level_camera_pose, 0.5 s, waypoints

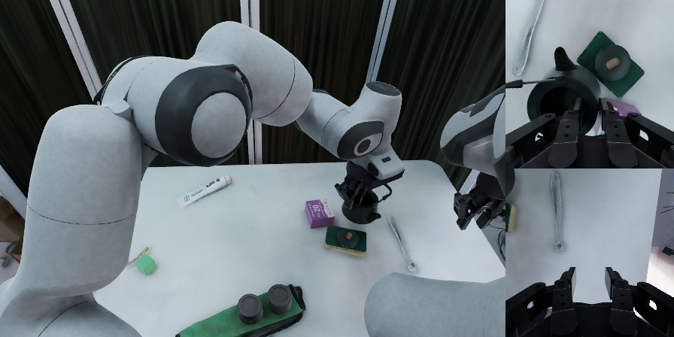R 464 591 454, -1 100 0, 100 1 3, 35. L 245 664 585, -1 100 -2, -90 -2 -43, 19. Camera 781, -2 68 73, 100 3 0
R616648363499600500600501503035 L561666396499600498410498457019

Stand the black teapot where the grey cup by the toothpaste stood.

R616647363500600500600500503035 L564677399500600500410500456000
